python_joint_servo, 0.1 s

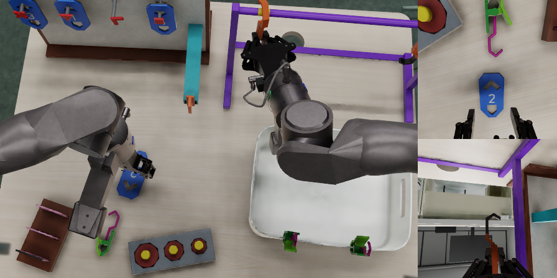R joints 75 30 -117 -94 -83 10 49, 545 -50 180, 84 22 -51, -25 97 0, 10. L joints -51 44 84 -97 50 -46 -64, 331 167 55, 0 0 -100, 24 97 0, 54. Camera 124 9 975, 28 2 -96, 7 -100 0
right.servo_j([1.307, 0.527, -2.035, -1.647, -1.456, 0.170, 0.850])
right.gripper.move(0.010)
left.servo_j([-0.897, 0.762, 1.472, -1.690, 0.878, -0.795, -1.114])
left.gripper.move(0.054)

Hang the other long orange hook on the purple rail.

right.servo_j([1.296, 0.520, -2.038, -1.637, -1.461, 0.178, 0.848])
right.gripper.move(0.034)
left.gripper.move(0.055)
